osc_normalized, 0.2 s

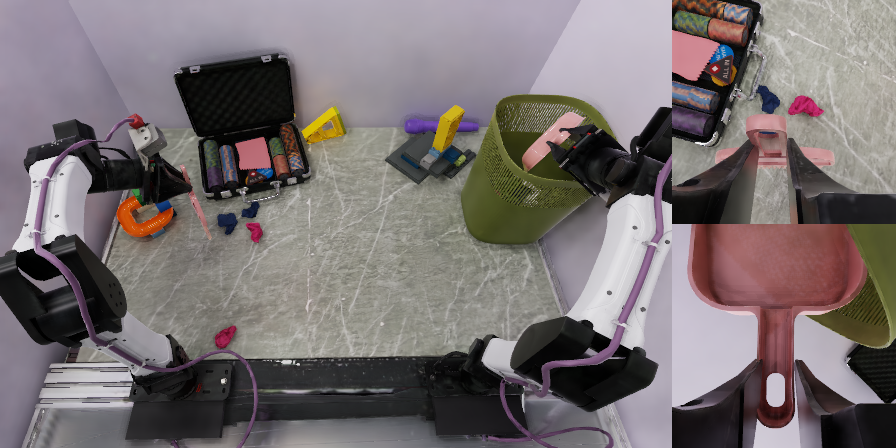R 348 -424 367, 81 -10 -58, -41 61 -68, 26. L 359 300 233, 45 -79 -41, -87 -50 1, 22. Camera -124 7 858, 52 -3 -86, -2 -100 2

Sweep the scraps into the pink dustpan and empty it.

[0.000, 0.000, 0.000, 0.000, 0.000, 0.000, 1.00, -0.001, -0.006, 0.001, 0.000, 0.000, 0.000, 1.00]
